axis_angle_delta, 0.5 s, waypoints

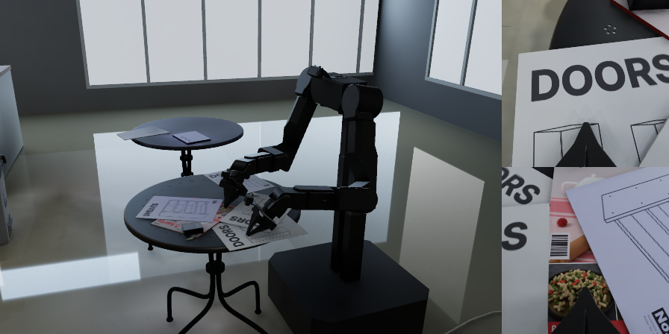R 507 76 18, 55 46 -70, 65 -76 0, 0. L 496 319 15, 70 -5 -71, -7 -100 0, 0. Camera 983 1690 791, -32 -88 -34, -94 34 0

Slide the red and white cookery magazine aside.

right position: -0.2 0.1 -0.5; rotation: -0.85 0.44 0.30 1.1
left position: -0.4 0.2 -0.6; rotation: 0.55 0.79 -0.27 0.9
